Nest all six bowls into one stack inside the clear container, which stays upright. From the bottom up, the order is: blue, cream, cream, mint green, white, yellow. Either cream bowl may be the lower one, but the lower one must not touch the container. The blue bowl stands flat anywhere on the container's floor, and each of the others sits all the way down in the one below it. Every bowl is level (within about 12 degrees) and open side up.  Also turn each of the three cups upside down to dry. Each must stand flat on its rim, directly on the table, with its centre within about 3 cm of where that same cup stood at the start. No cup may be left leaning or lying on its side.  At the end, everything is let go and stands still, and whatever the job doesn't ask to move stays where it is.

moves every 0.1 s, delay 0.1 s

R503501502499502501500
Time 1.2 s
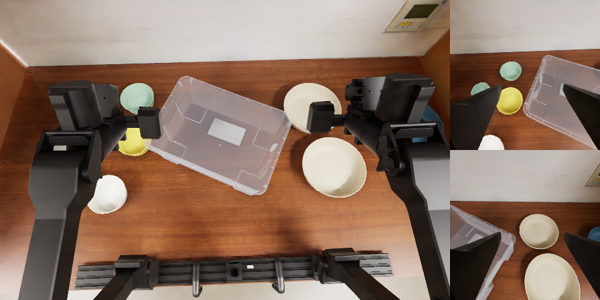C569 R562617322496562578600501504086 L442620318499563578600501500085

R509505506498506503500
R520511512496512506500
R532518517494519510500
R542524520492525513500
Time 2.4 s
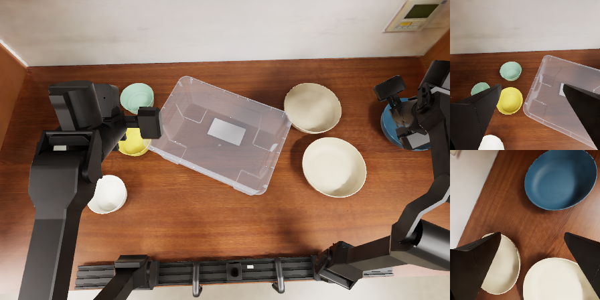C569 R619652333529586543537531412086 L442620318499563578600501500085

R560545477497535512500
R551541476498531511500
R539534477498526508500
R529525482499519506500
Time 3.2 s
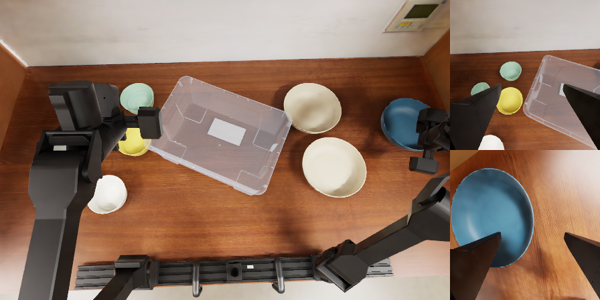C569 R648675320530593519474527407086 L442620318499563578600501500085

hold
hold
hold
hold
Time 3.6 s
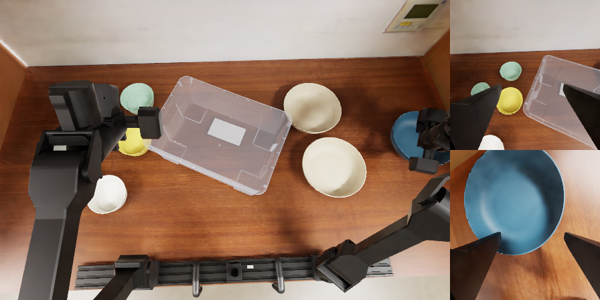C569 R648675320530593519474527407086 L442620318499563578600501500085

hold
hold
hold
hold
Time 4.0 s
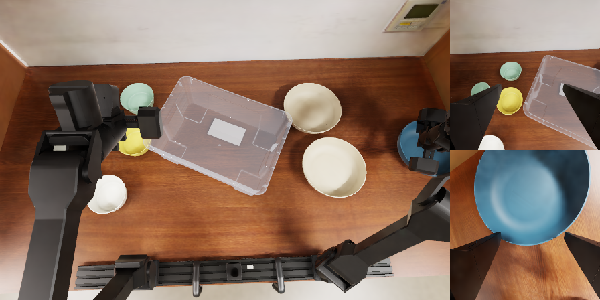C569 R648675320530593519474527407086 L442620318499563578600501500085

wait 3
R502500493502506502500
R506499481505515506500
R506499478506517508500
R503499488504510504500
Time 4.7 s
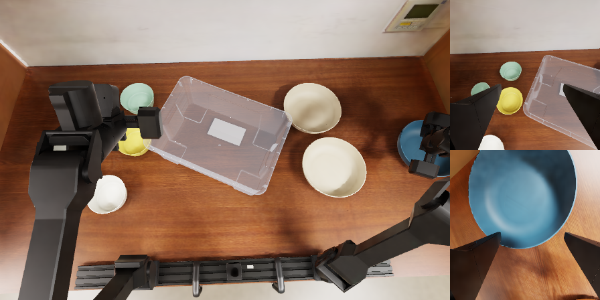C569 R650675316528594519461530413086 L442620318499563578600501500085

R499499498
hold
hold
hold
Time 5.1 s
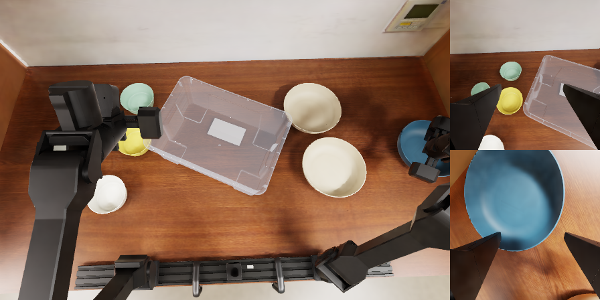C569 R650674314527594520456531416086 L442620318499563578600501500085

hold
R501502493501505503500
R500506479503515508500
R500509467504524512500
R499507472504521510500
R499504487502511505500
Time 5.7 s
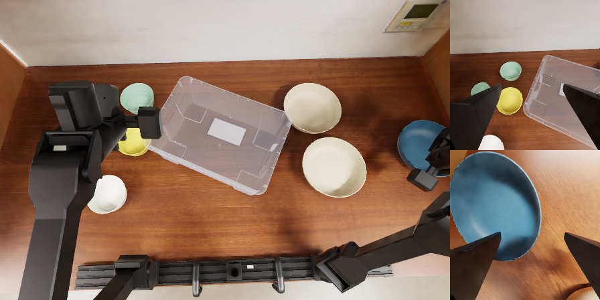C569 R651676305522596518436528429086 L442620318499563578600501500085

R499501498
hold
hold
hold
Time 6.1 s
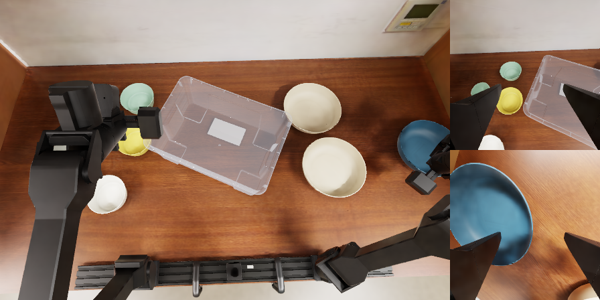C569 R650677303520596518431527433086 L442620318499563578600501500085

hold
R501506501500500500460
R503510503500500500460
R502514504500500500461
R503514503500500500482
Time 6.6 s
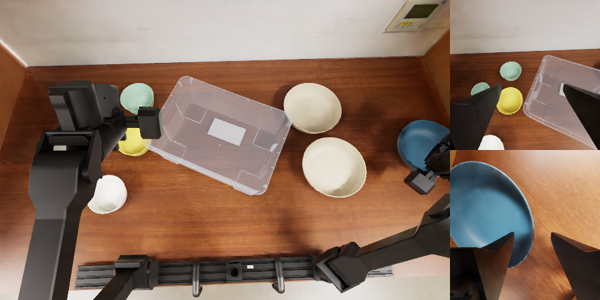C569 R651679304520596518431527433039 L442620318499563578600501500085

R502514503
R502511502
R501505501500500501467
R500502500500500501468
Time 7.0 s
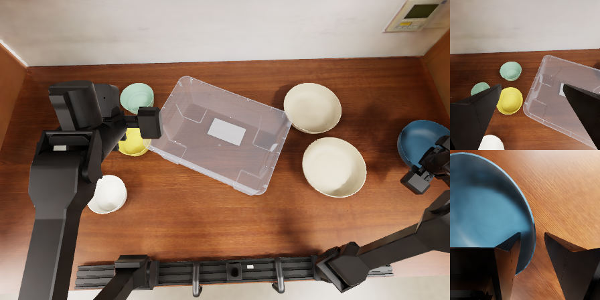C569 R652684305520596518431527433024 L442620318499563578600501500085

R500500500500500500484
hold
hold
hold
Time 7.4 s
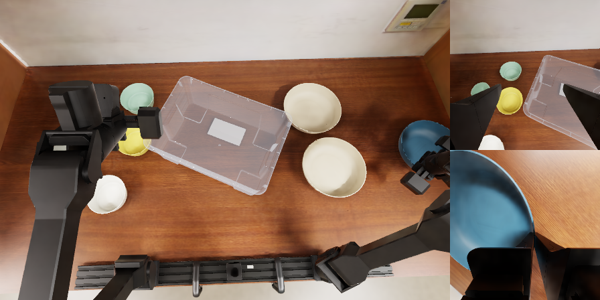C569 R652684305520596518431527433000 L442620318499563578600501500085

R500494500
R500488500
R500485500
R501484500
R500484501
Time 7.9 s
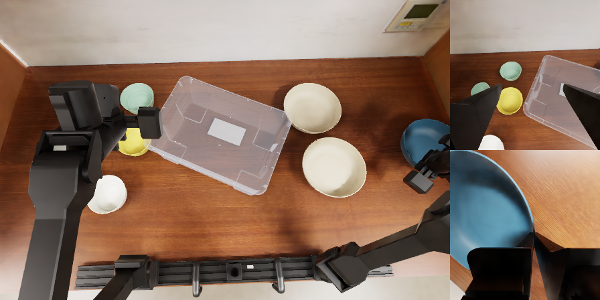C569 R652680305519596518431526433000 L442620318499563578600501500085

R500483501
R500485501
R501491500
R500498500
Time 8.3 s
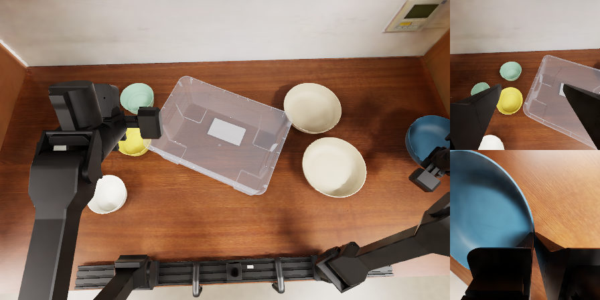C569 R652675305520596518431526433000 L442620318499563578600501500085

hold
hold
hold
R501499501
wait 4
R497499503500499500500
R488495512500495500500
R476489523501489500500
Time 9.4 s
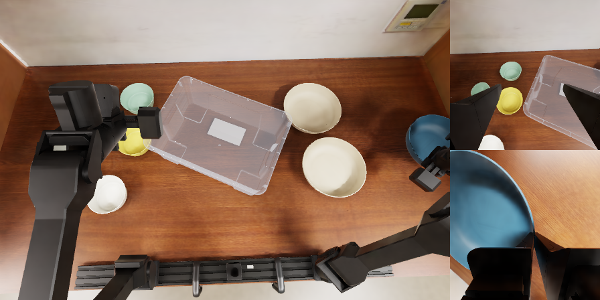C569 R651674306519596518432527432000 L442620318499563578600501500085

R462485533501483499500
R449481538501478499500
R437478542502473500500
R425475541502470500500
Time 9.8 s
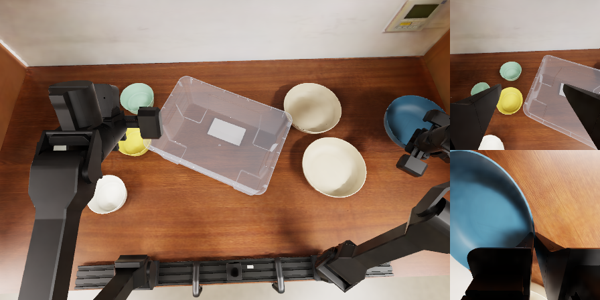C569 R634668319515596524451528418000 L442620318499563578600501500085

R414472537502467500500
R406470530502465499500
R400469521503463499500
R397470509503463500500
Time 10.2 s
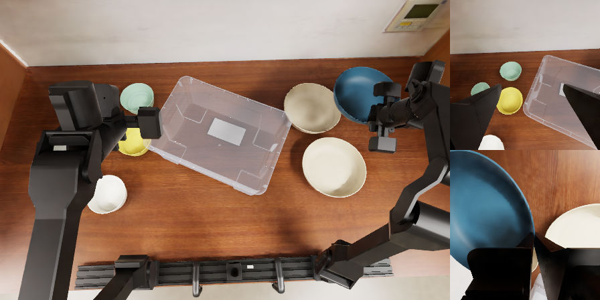C569 R599657333502595531493531405000 L442620318499563578600501500085

R397469498503463500500
R400470487503463500500
R406472478503464501500
R415474470503466501500
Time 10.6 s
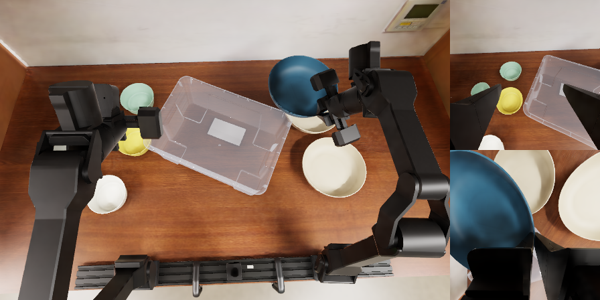C569 R558645331485594531541535415000 L442620318499563578600501500085

R425475465503469501500
R437478463503472501500
R449482465502476501500
R461486468502481501500
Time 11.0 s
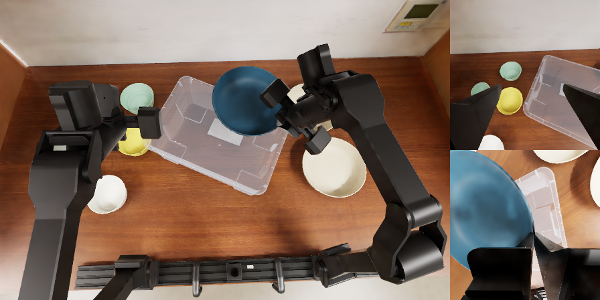C569 R530635317472592526571538441000 L442620318499563578600501500085

R473490475501486500500
R485493486501492500500
R494497494500497500500
hold
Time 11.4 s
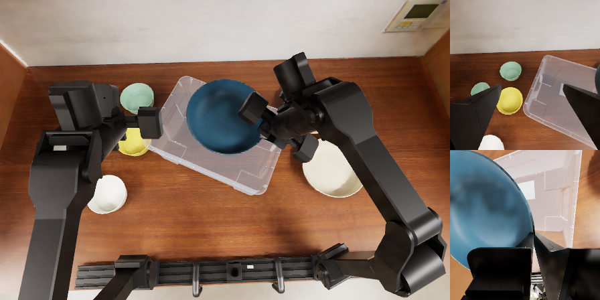C569 R520632309467592522580539454000 L442620318499563578600501500085

hold
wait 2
R497506503
R489521511498503499500
R478542517496508498500
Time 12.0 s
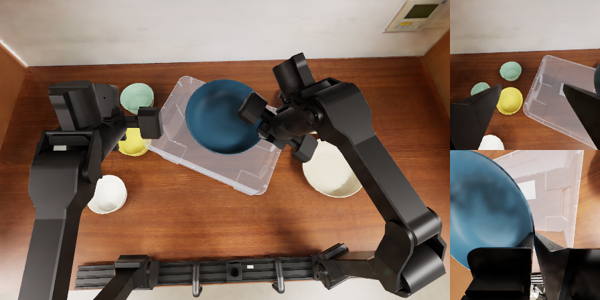C569 R519633310467592522580539454000 L442620318499563578600501500085

R469561520495511496500
R466572517495513495500
R466575510495513496500
R471570504496512496500
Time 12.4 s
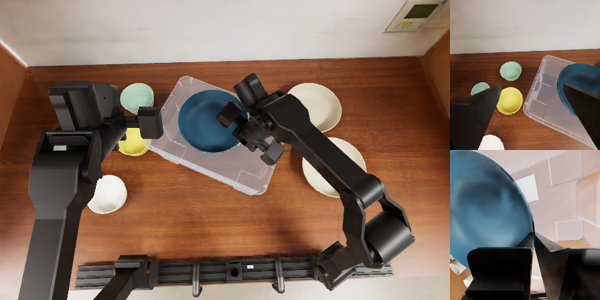C569 R507658316475595520574532440000 L442620318499563578600501500085

R478557499498510497500
R487537498499506498500
R496516499500503499500
R499503500
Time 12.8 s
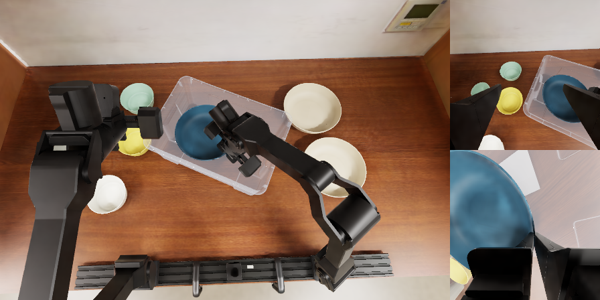C569 R499678316481596520567527431000 L442620318499563578600501500085

hold
hold
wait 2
R500505500
R500510500
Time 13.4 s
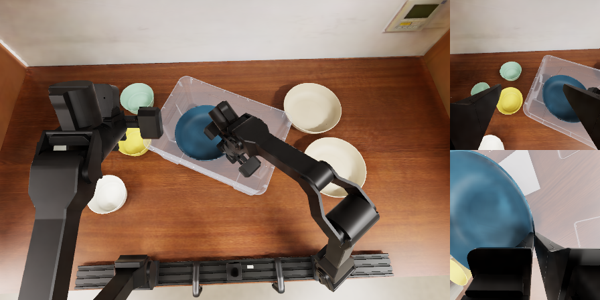C569 R499678316481596520567528431000 L442620318499563578600501500085

R500513499
R500509499
R500504500499500500520
R500500500500500500520
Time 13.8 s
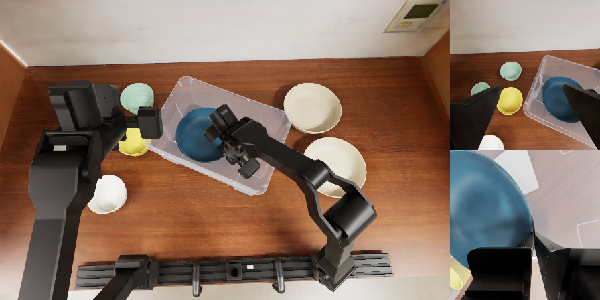C569 R499681316481596520567528431002 L442620318499563578600501500085

R500500500500500500515
hold
hold
hold
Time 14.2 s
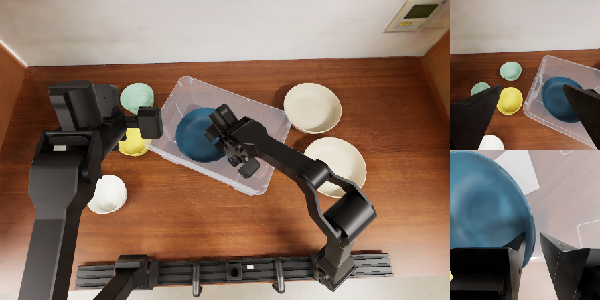C569 R499681316481596520567528431020 L442620318499563578600501500085

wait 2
R500495499500500500512
R500488500500500500512
R500484500500500500506
R500484500
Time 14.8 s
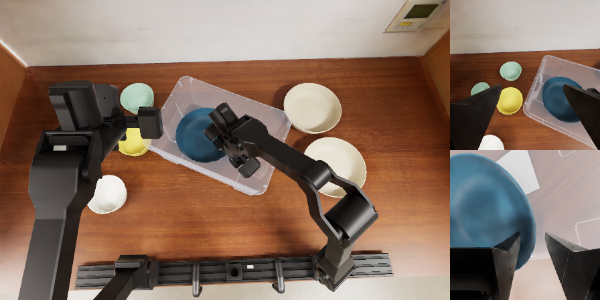C569 R499679316481596520567527431033 L442620318499563578600501500085

R500485500
R500484500
R500487499
R500492500
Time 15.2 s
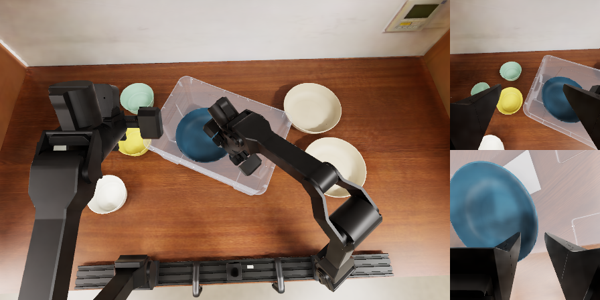C569 R499673316481596520567527431032 L442620318499563578600501500085

R500497500
hold
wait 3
R505496501501503500500
R518486502503510499500
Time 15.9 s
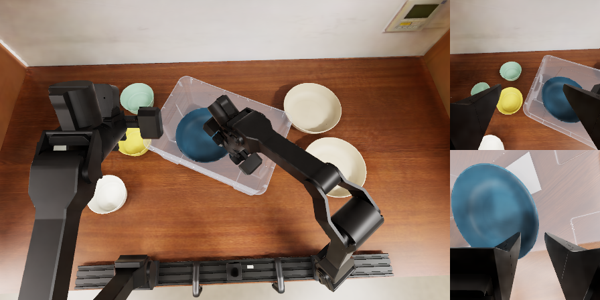C569 R499671316481596520567528431032 L442620318499563578600501500085

R536474502506520499500
R551465500509529500500
R559461496510534501500
R561463492511535502500
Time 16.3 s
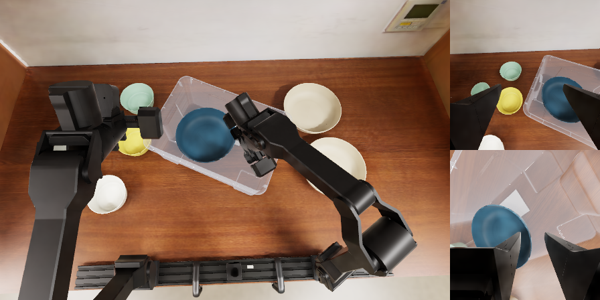C569 R514660316490594534544535417032 L442620318499563578600501500085

R557468489511532502500
R546476488510526502500
R528486491506516501500
R512495496502506500500
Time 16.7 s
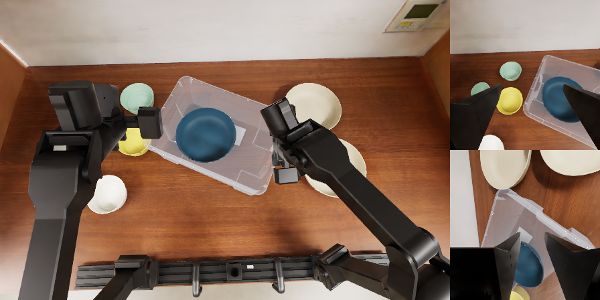C569 R535648312504588548507548412032 L442620318499563578600501500085

R503499500
hold
hold
hold
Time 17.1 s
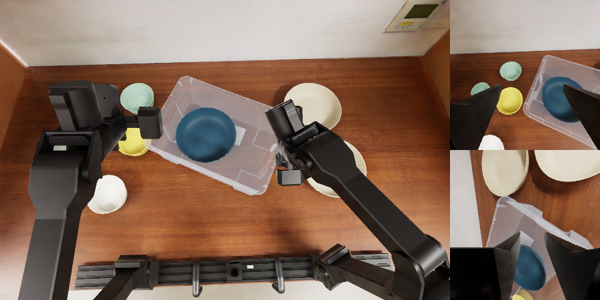C569 R536648312506587549505549413032 L442620318499563578600501500085

R508508497498504500500
R529526486494516500500
R553548469488529499500
R568560452485539497500
R567559442484540496500
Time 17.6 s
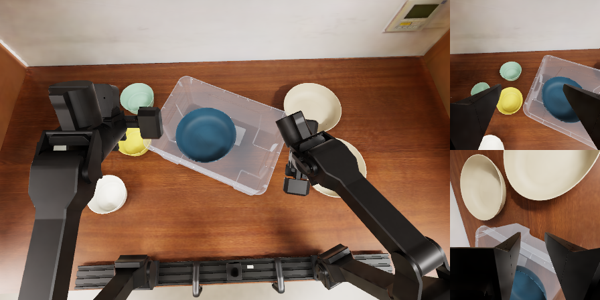C569 R551660304518592536481539410032 L442620318499563578600501500085

R554548443487535496500
R534530459492524497500
R514512482497510498500
R503502496
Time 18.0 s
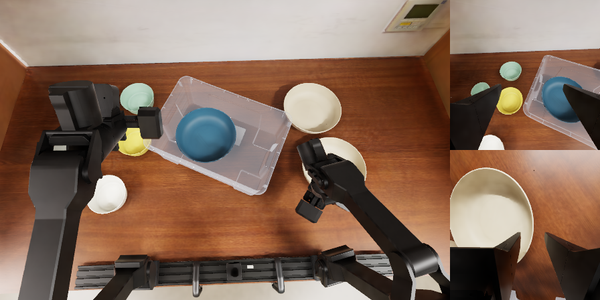C569 R570677285533594511447528420032 L442620318499563578600501500085

hold
hold
hold
R502505500
R504511501
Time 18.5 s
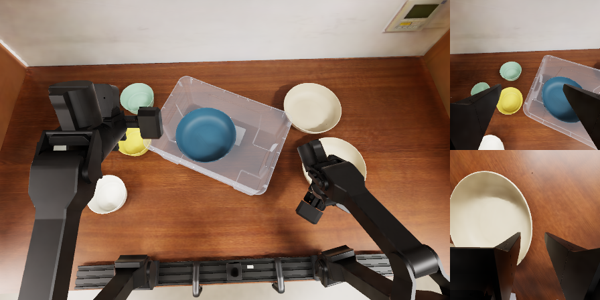C569 R570677285533594510446528420032 L442620318499563578600501500085

R505514501
R505513501
R505512501
R504510501
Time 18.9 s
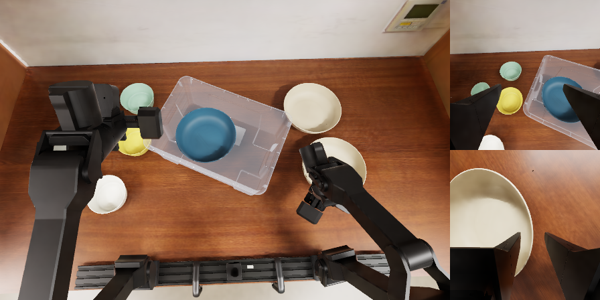C569 R572682285533594511446528420032 L442620318499563578600501500085

R502505500500500500468
R500501500500500500468
R499500500500500500483
hold
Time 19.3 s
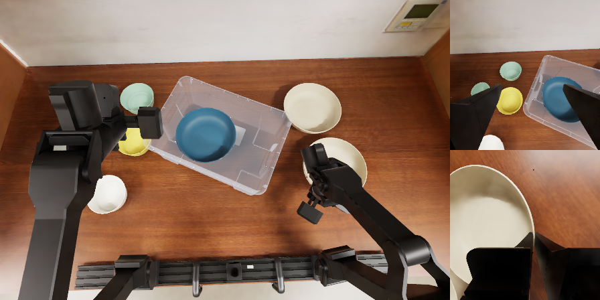C569 R573684285533594510447528420001 L442620318499563578600501500085

hold
hold
R500494500
R500488500
R500485501
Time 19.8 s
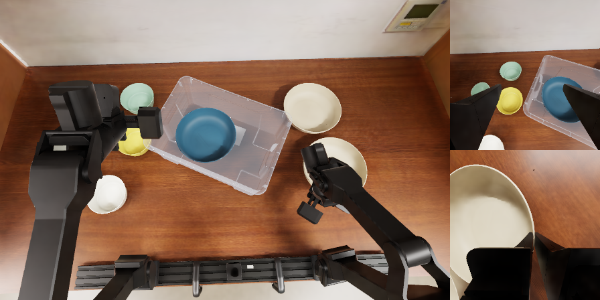C569 R572682285533594511447528420001 L442620318499563578600501500085

R500485500
R500485501
R500484501
R500486501
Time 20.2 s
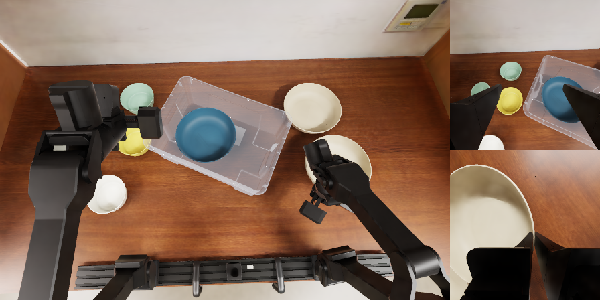C569 R573676285533594510447528420001 L442620318499563578600501500085

R500492500
R500498500
hold
hold
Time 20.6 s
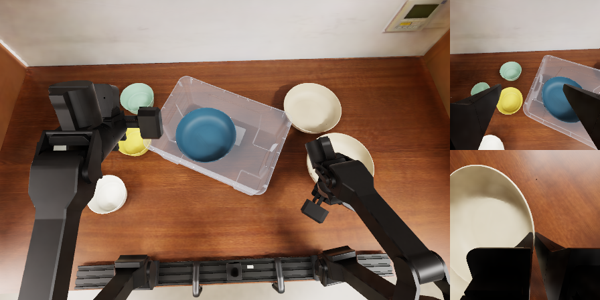C569 R573674285533594510447528420001 L442620318499563578600501500085

R497492505501496500499
R490471518503486498499
R482447529506476496499
R478433530508470495499
R480435522508472495499
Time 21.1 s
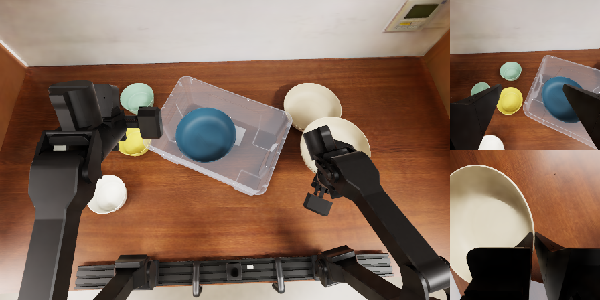C569 R568660293533592523466534412001 L442620318499563578600501500085

R486455511506481496499
R494480504503492498499
R499496501
hold
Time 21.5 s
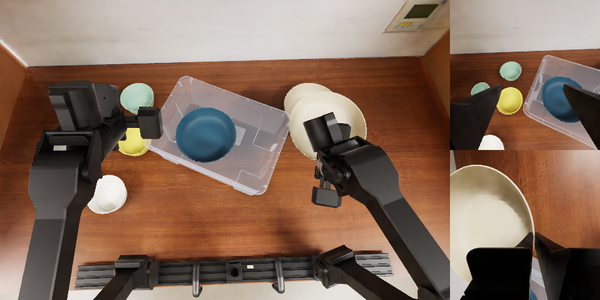C569 R563645297530589536488540409001 L442620318499563578600501500085

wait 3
R488498508500494500499
R456496526499478499499
R415495542500460498499
R388499541500450497499
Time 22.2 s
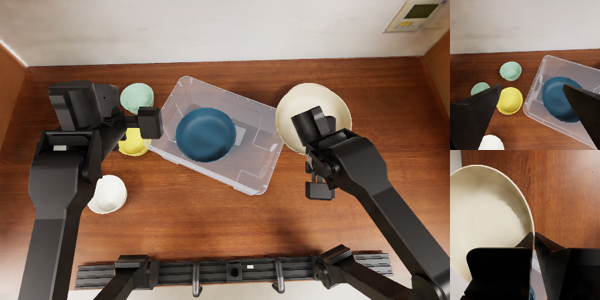C569 R551644303523589540507540408001 L442620318499563578600501500085

R386504526501452497499
R418504511501467498499
R464502503501486499499
R493501501
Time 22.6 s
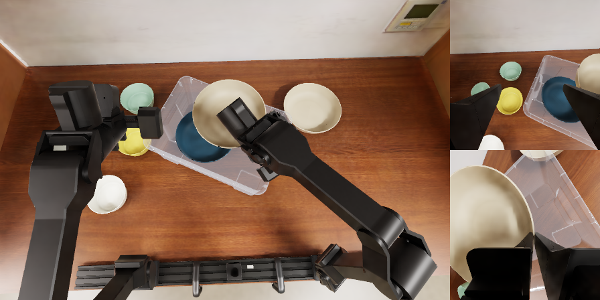C569 R514646312501588547555539426001 L442620318499563578600501500085

hold
hold
hold
R491516505498496499499
R472554515492486497499
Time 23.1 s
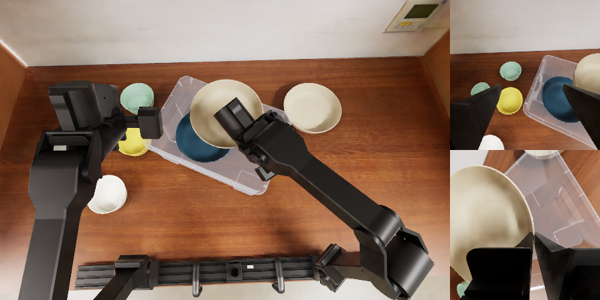C569 R513647312501588547556539427001 L442620318499563578600501500085

R461585519488477497499
R469577513490480498499
R486537505495490500499
R498507502
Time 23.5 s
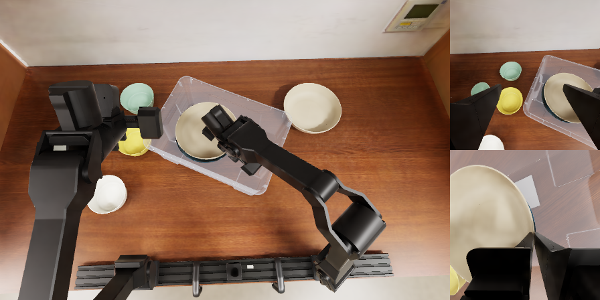C569 R501673318494594535574527438001 L442620318499563578600501500085

hold
hold
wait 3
R500505500
R499511500
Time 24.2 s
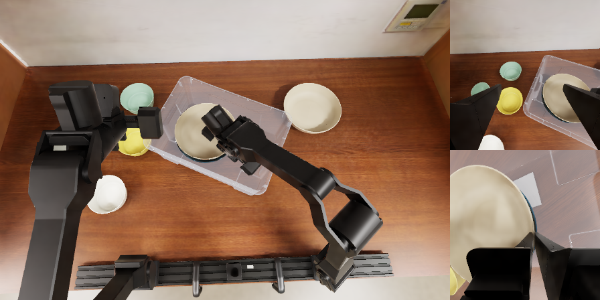C569 R501674318493594534574528439001 L442620318499563578600501500085

R499513500
R500508500
R500502500500500500519
R501500501501501500519
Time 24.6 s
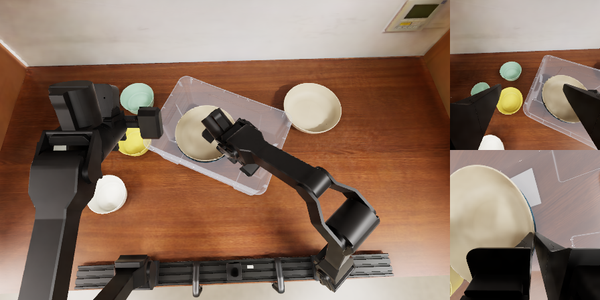C569 R501678318493594534574528439002 L442620318499563578600501500085

R500500500501500500516
hold
hold
hold
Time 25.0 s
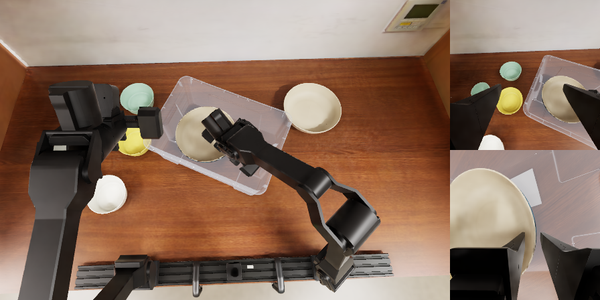C569 R501677318493593535574528439021 L442620318499563578600501500085

hold
R500495501500500500511
R501489500500500500511
R500485500500500500506
R500484500
R500484500
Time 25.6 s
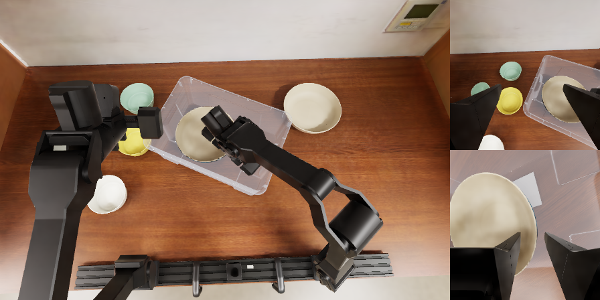C569 R501673318493594535574528439032 L442620318499563578600501500085

R500484500
R500487500
R500493500
R500498500
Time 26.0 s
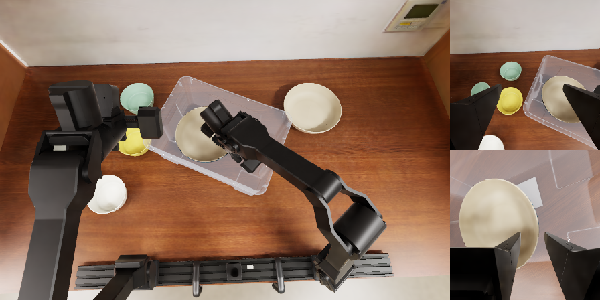C569 R501668318493594535574528439032 L442620318499563578600501500085

hold
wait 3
R513493507501507500500
R547478521504523500500
R588461531509542501500
